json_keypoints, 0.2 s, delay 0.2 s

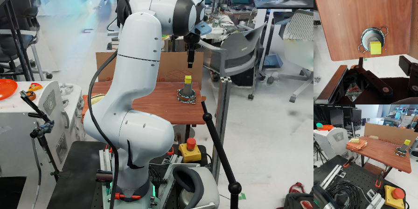R 644 -193 203, -1 0 -100, 100 -1 -1, 71. Camera -554 -116 845, 80 6 -60, 7 -100 0
{"arm": {"points": [644.6, -193.8, 323.1, 598.3, -193.1, 203.5, 688.9, -193.6, 202.7]}}

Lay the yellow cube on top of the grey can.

{"arm": {"points": [641.8, -192.5, 320.5, 595.0, -192.1, 201.0, 686.0, -192.4, 200.0]}}
